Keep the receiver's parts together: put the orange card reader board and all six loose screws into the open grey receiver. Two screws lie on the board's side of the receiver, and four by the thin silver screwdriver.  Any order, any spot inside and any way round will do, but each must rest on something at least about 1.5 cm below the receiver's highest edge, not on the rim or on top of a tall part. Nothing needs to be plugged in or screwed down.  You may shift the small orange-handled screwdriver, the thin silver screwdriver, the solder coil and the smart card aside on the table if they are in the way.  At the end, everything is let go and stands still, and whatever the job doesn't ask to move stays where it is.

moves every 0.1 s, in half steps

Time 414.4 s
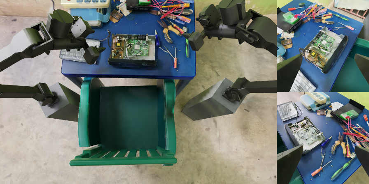C577 R551655355442565549563499577087 L459658342562567541554501416086

R497508503497500497500
R490532512490502491500
R480562525483504483500
R473592536475508475500
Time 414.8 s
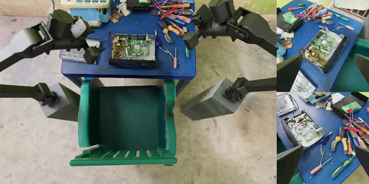C577 R549664359448574544565500576087 L459658342562567541554501416086

R475616540469510469500
R478634538466510466500
R488644535465512464500
R496644527465512464500
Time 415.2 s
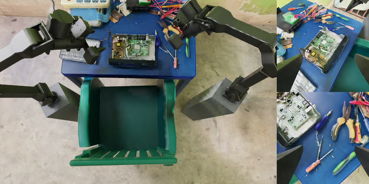C577 R545691366471592527570501571087 L459658342562567541554501416086

R503638520468512467500
R509618512472510472500
R509590507479508478500
R507554502488504485500
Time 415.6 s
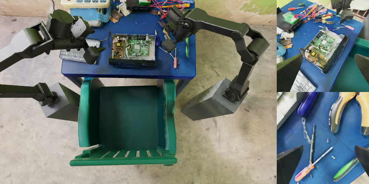C577 R547713367490599511575500567087 L459658342562567541554501416086

R502522499496502495500
hold
hold
hold
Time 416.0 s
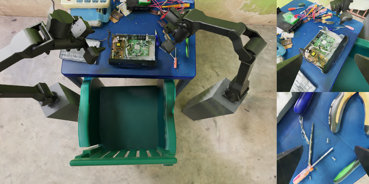C577 R547715367492599510575500566087 L459658342562567541554501416086

hold
R499506503500500500460
R499512503500500500460
R499516503500500500460
R500516500500500500467
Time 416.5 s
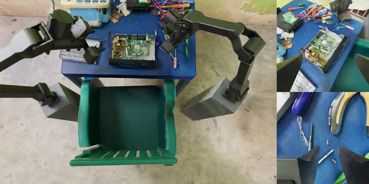C577 R547716368492599510575500566030 L459658342562567541554501416086

R498514501500500500488
R500514500500500500495
R500512500500500500505
R500510500
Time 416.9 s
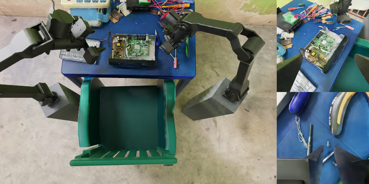C577 R547719368491599510575500566018 L459658342562567541554501416086

R498510501
R498512501
R500512500
R500510500
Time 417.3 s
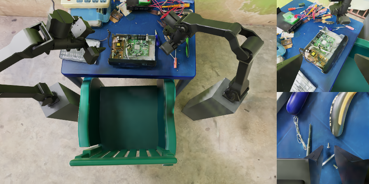C577 R547721368491599510575500566018 L459658342562567541554501416086

R500510500
R500510500
R500510500
R499510503
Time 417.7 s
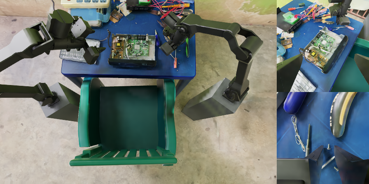C577 R547722368491599510575500566018 L459658342562567541554501416086

R501510502
R500506500
hold
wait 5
R502502499498500501488
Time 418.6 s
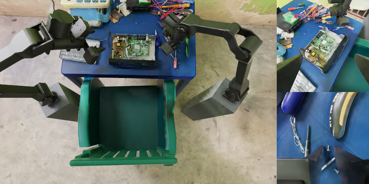C577 R547723368491599510575500566013 L459658342562567541554501416086

R500502500498500501488
hold
R503500503
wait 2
R503488501
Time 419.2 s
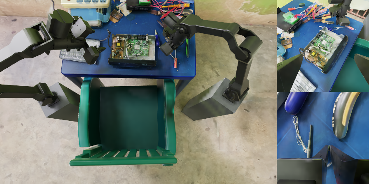C577 R546723368490599509575501566003 L459658342562567541554501416086

R504476500
R503480501
R497488499
R498496501
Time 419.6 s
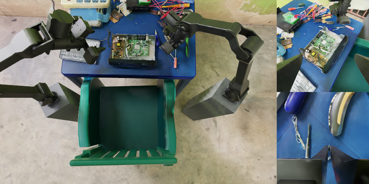C577 R547721368492599510575500566003 L459658342562567541554501416086

hold
R498496501
R497496499
hold
R479494502503494501500
R432482502507480506500
R380468499511462513500
R352460488513452517500
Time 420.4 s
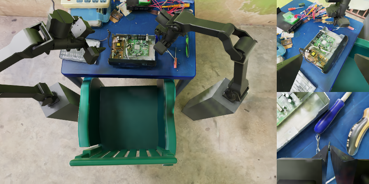C577 R531716368484598513563500578003 L459658342562567541554501416086

R362464480513454517500
R407476480509468512500
R462492491504486505500
R493498498
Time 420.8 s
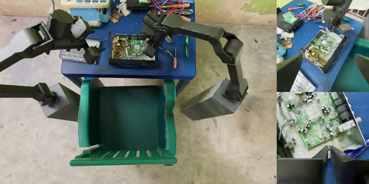C577 R515712365474596514547500588003 L459658342562567541554501416086

hold
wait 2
R500516500
R498540501
R498548501
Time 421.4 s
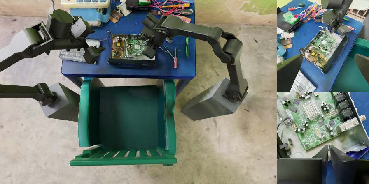C577 R515717365475596513547500588003 L459658342562567541554501416086

R500530500
R500506500
hold
hold
hold
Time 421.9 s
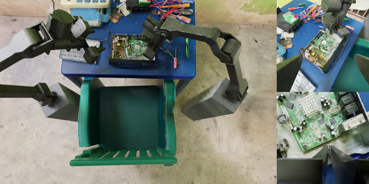C577 R515720365475596513547500588003 L459658342562567541554501416086

R500500500500502500515
R500498500500500500515
R500496500500500500508
R500494500
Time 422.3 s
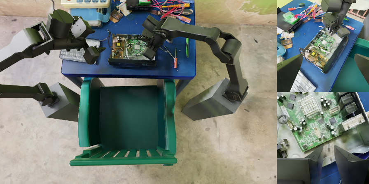C577 R515719365475596513547500588018 L459658342562567541554501416086

R502484499
R505476496
R506472498
R504484499
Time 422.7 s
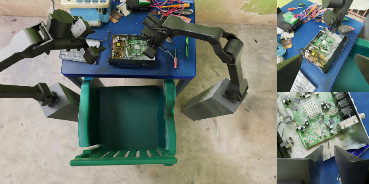C577 R516715365475596513547500588018 L459658342562567540554501416086

R500496500
hold
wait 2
R525502503498500494500
R586504507495500482500
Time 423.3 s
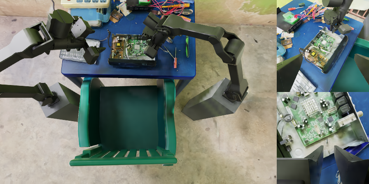C577 R520715365477597512547500588018 L459658342562567540554501416086

R659508505488498468500
R693506494482496464500
R680504478481496467500
R622502477486498480500
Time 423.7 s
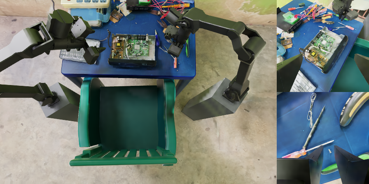C577 R553715363498600501545500589018 L459658342562567540554501416086

R553502486493498492500
R510500498
hold
hold
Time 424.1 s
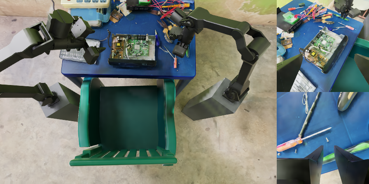C577 R557715363500600499545501589018 L459658342562567540554501416086

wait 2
R500520500
R498554501
R499564498
R499536498
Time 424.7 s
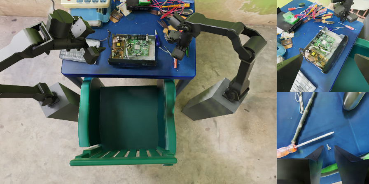C577 R557723363500600499545501589018 L459658342562567540554501416086

R500508500
hold
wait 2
R501502497499500498488
R501502497499500498488
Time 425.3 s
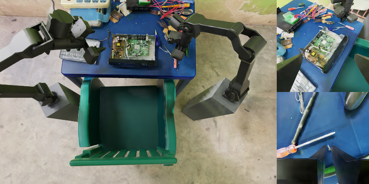C577 R557723362500600499544501590006 L459658342562567540554501416086

R501502502
R501498504
hold
hold
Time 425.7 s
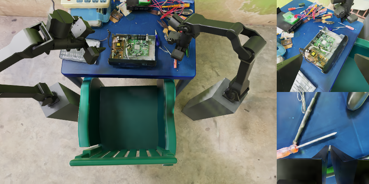C577 R557723362500600499544501590003 L459658342562567540554501416086

R501488502
R502476499
R501478502
R501488502
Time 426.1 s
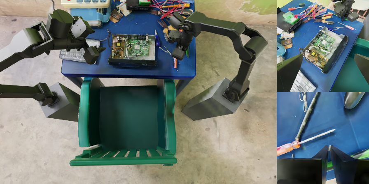C577 R557721362501600498544501590003 L459658342562567540554501416086

R498496501
hold
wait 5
R477494502501494504500
R422478498505478513500
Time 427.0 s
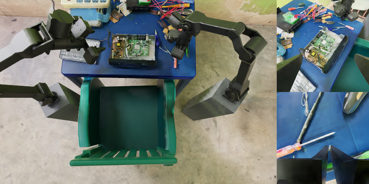C577 R554719362499600500542500591003 L459658342562567540554501416086

R359458486507458525500
R326444466508446531500
R339446455507450529500
R391462461503466520500
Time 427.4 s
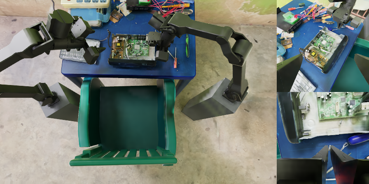C577 R523710356479598501511501599003 L459658342562567540554501416086

R454484481501484508500
R493498498
hold
hold
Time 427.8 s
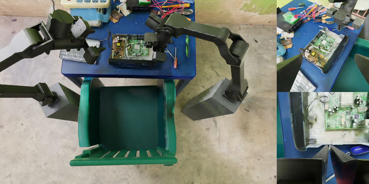C577 R520709355477597500507501600003 L459658342562567540554501416086

hold
R479522491500494504500
R445560474502482510500
R437570469502480512500
R465542481503488507500
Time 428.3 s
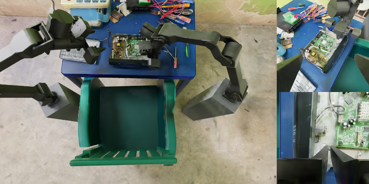C577 R512719350472596499497500600003 L459658342562567540554501416086

R493510498
R501498502
hold
hold
hold
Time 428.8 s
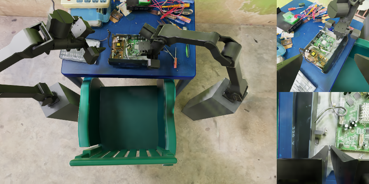C577 R511719350471596499497500600003 L459658342562567540554501416086

R500498500500500500515
R500500500499500498515
R500496500500500500508
R502496499
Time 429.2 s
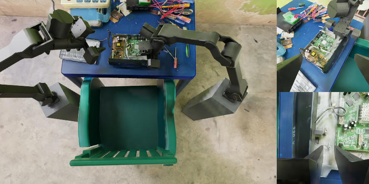C577 R511719350472596499497500600018 L459658342562567540554501416086

R504486499
R504474500
R504468499
R504468500
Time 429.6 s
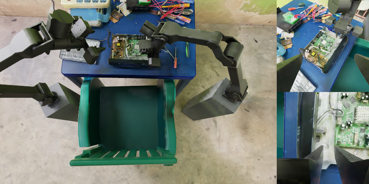C577 R512714350471596499497500600018 L459658342562567540554501416086

R506472500
R502482499
R500492500
hold
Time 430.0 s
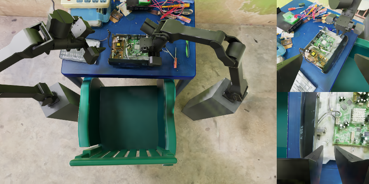C577 R513711350471596499497500600018 L459658342562567540554501416086

hold
R511500500499502498500
R542504497499506492500
R580510491497512482500
R613512487497516475500
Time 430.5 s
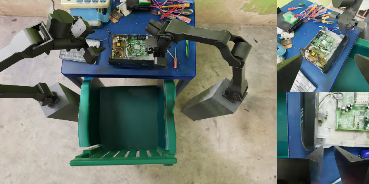C577 R523712349479598499502501600018 L459658342562567540554501416086

R634514481498520473500
R638516475498520473500
R629516472496518474500
R605514472498514479500
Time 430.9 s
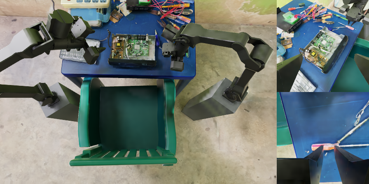C577 R549714344497600500514501599018 L459658342562567540554501416086

R567508480499508487500
R527504492500504494500
R504498500
hold
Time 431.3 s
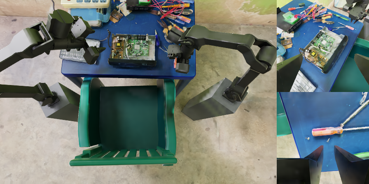C577 R555715343501600500517500599018 L459658342562567540554501416086

hold
hold
R498518501
R500554500
R504566499
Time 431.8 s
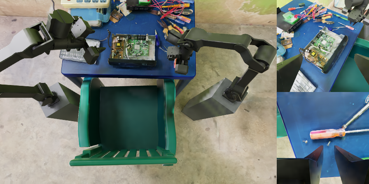C577 R555719343501600500517500599018 L459658342562567540554501416086

R502538499
R498508501
hold
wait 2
R502502499500500500488
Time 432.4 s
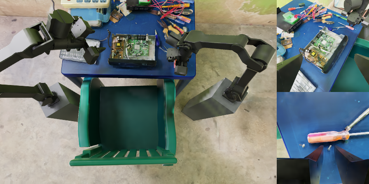C577 R555723343500600500517500599014 L459658342562567540554501416086

R502502499500500500488
R502498499
R503498501
R503500501
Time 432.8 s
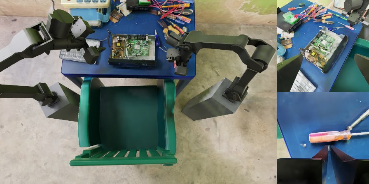C577 R555723342500600500517500599004 L459658342562567540554501416086

hold
R500488500
R500476500
R500468500
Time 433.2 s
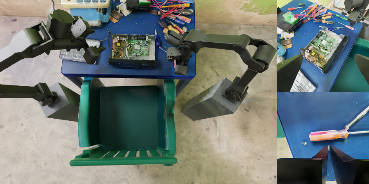C577 R555721343501600500517500599004 L459658342562567540554501416086

R500468500
R500476500
R500488500
R500496500
